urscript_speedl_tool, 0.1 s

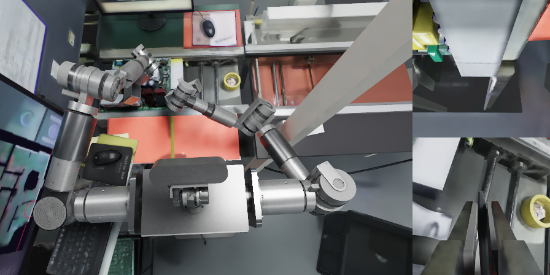R -98 1001 570, 8 72 69, 91 -34 25, 6. L -423 1028 533, -68 74 -2, 4 1 -100, 79. Camera 1248, -1 96 29, 100 1 0

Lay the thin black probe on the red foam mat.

speedl(in_tool([-0.055, -0.028, -0.004, 0.15, -0.11, -0.01]), a=5) # right
rq_move(255) # right
speedl(in_tool([0.000, 0.000, 0.000, 0.00, 0.00, 0.00]), a=5) # left
rq_move(0) # left
